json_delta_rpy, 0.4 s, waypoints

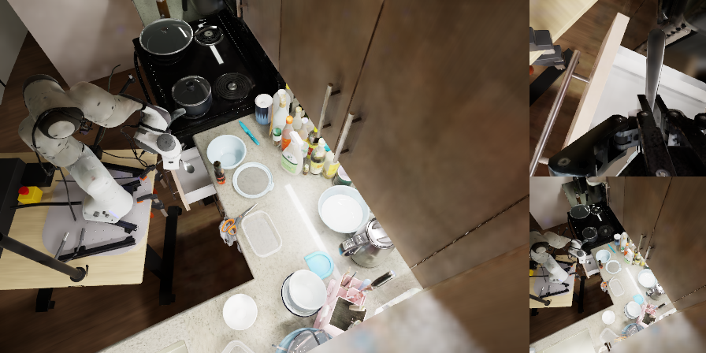R 268 207 42, -12 41 -90, 72 66 20, 10. Camera 629 -678 1432, 3 47 -88, 100 -7 0

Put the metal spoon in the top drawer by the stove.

{"arm": {"position": {"x": 29.0, "y": 2.4, "z": -95.2}, "rotation": {"roll": 2.1, "pitch": -8.2, "yaw": 12.0}, "grip": 0.00}}
